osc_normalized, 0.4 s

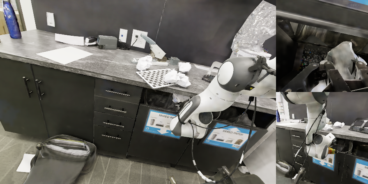R 722 -173 -151, 87 -22 -44, 15 97 -17, 31. Camera 35 370 368, 81 -25 -53, -18 -97 19

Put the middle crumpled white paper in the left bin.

[0.010, 0.000, -0.007, -0.004, -0.005, -0.006, -0.60]
